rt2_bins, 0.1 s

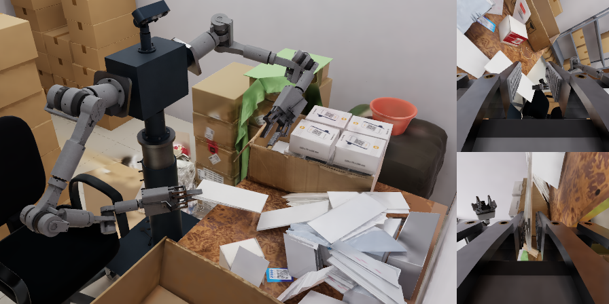R 308 -173 92, 69 72 4, 2 3 -100, 12. L 489 -2 309, -6 -86 -50, -51 -41 76, 33. Camera 1065 -1094 1091, -46 68 -56, 83 56 0

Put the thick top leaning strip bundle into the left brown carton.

0 144 127 148 143 117 116 255 133 113 126 117 136 134 142
